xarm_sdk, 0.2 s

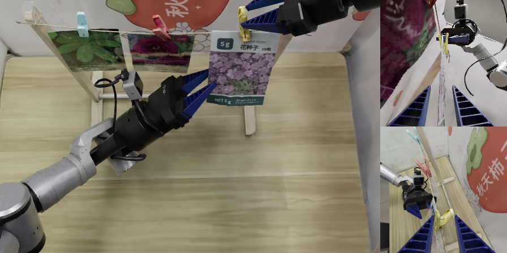R 497 -184 456, 15 75 -65, 92 -34 -18, 34. L 440 -125 336, 32 -74 60, -87 2 49, 38. Camera 215 -70 954, 21 -2 -98, -7 -100 0
right.set_servo_cartesian([496.8, -183.8, 455.8, -164.8, -47.8, 58.4])
right.set_gripper_position(282)
left.set_servo_cartesian([439.7, -124.7, 336.2, 39.5, -39.4, 61.0])
left.set_gripper_position(310)

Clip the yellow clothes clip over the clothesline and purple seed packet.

right.set_servo_cartesian([494.9, -184.4, 457.3, -165.4, -47.7, 58.6])
right.set_gripper_position(290)
left.set_servo_cartesian([430.4, -104.7, 327.1, 36.9, -33.7, 70.1])
left.set_gripper_position(346)
